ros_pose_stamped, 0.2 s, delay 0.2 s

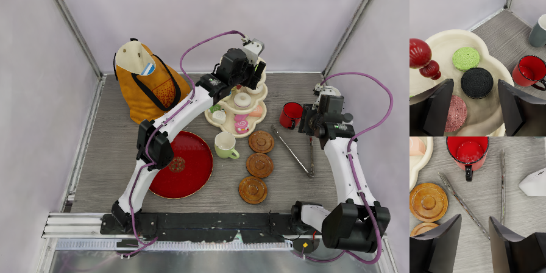R 310 -344 190, 70 -12 -70, -16 -99 1, 36. L 487 -146 282, 73 -62 -30, -65 -76 0, 60. Camera -176 13 961, 50 2 -87, 1 -100 -2
right_pose: {position: {x: 0.3102, y: -0.3445, z: 0.1901}, orientation: {x: 0.919, y: -0.071, z: 0.386, w: 0.037}}
right_gripper: {position: 0.0361}
left_pose: {position: {x: 0.4872, y: -0.1465, z: 0.2817}, orientation: {x: 0.758, y: -0.278, z: 0.554, w: 0.203}}
left_gripper: {position: 0.0599}

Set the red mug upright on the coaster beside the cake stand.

right_pose: {position: {x: 0.4103, y: -0.3769, z: 0.1771}, orientation: {x: 0.925, y: -0.148, z: 0.345, w: 0.055}}
right_gripper: {position: 0.0357}
left_pose: {position: {x: 0.4468, y: -0.0883, z: 0.3344}, orientation: {x: 0.764, y: -0.239, z: 0.571, w: 0.185}}
left_gripper: {position: 0.0602}
